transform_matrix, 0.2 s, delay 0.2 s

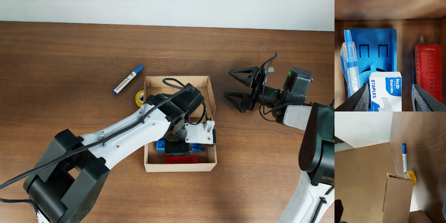R 473 -187 90, 40 91 -14, -21 -5 -98, 98. L 291 -51 53, -1 -29 -96, -100 -3 2, 41. Camera 58 6 811, 40 -1 -91, 3 -100 2
right matrix: 0.894 -0.207 0.398 0.473 -0.417 -0.055 0.907 -0.187 -0.166 -0.977 -0.135 0.090; gripper: 0.098
left matrix: 0.033 -0.999 -0.011 0.291 -0.957 -0.028 -0.287 -0.051 0.287 0.020 -0.958 0.053; gripper: 0.041

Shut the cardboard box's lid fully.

right matrix: 0.894 -0.205 0.398 0.473 -0.416 -0.055 0.907 -0.187 -0.164 -0.977 -0.135 0.090
left matrix: 0.022 -0.999 0.046 0.298 -0.941 -0.036 -0.337 -0.053 0.338 -0.036 -0.940 0.130
